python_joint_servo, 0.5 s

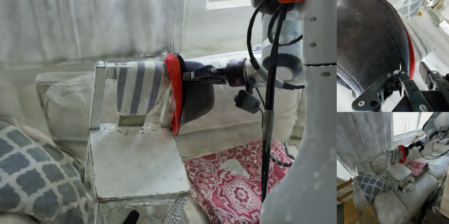R joints -11 33 -16 -118 99 108 -103, 646 -75 500, 63 71 -33, -38 65 66, 30. Camera -204 349 1153, 71 -30 -63, -39 -92 0
arm.servo_j([-0.186, 0.574, -0.280, -2.054, 1.728, 1.888, -1.795])
arm.gripper.move(0.030)

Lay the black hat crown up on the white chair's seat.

arm.servo_j([-0.170, 0.573, -0.279, -2.054, 1.735, 1.924, -1.797])
